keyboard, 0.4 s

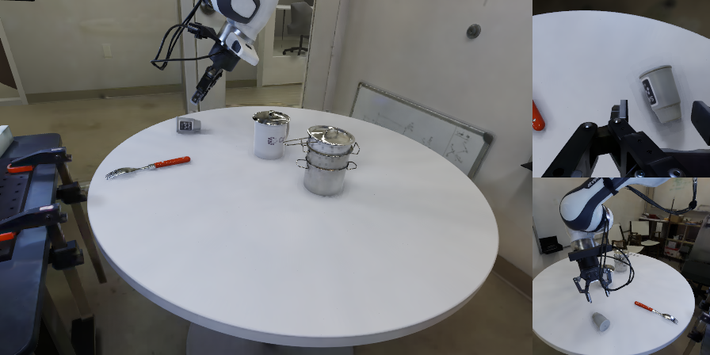R -174 291 884, -54 83 -9, 5 14 99, 61. Camera 393, 3 52 86, 100 -6 0

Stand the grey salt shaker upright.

> a7 f18 i2 q7 j3 x1
